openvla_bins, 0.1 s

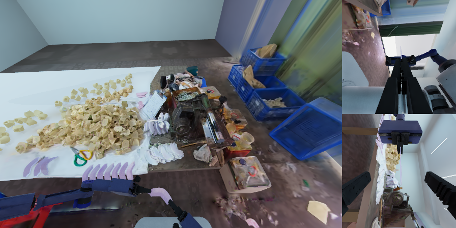R 3 382 493, -73 -51 45, -1 -65 -76, 82. L -102 345 521, 99 8 -7, 0 -65 -76, 1. Base. Camera 739, -1 -66 -75

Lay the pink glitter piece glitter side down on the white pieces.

128 128 128 128 128 128 235 128 128 128 128 128 128 0 128 128 128
